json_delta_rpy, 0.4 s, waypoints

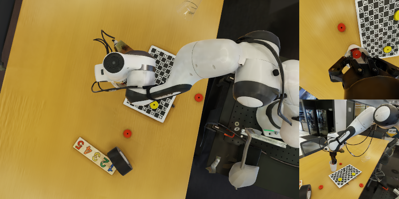R 664 79 86, 0 0 -100, -94 33 1, 36. Camera 488 219 1473, 3 -7 -100, -94 -35 0

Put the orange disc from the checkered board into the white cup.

{"arm": {"position": {"x": 4.8, "y": 1.5, "z": -6.3}, "rotation": {"roll": -0.5, "pitch": 0.0, "yaw": -1.0}, "grip": 0.30}}
